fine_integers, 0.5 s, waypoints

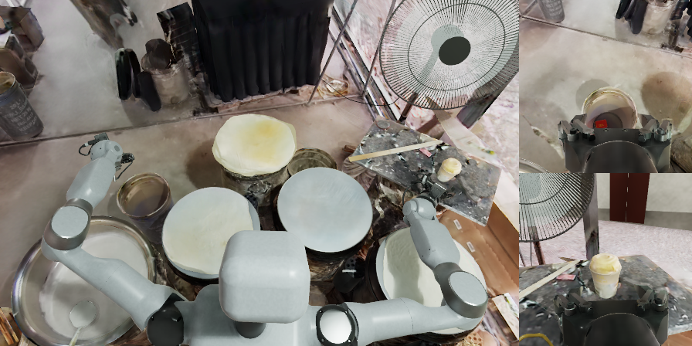R 607 -749 897, 70 -62 -36, -67 -75 0, 88. L 641 605 895, 45 28 -85, 53 -85 0, 87. Camera -127 -36 2014, 55 3 -83, 4 -100 -1
60668,-74864,89732,21522,-8181,14762,8765,64074,60545,89480,-27709,-7917,-7922,8685

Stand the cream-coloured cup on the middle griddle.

68262,-81111,85367,21512,-8177,14735,8780,64062,60540,89460,-27700,-7916,-7936,8740
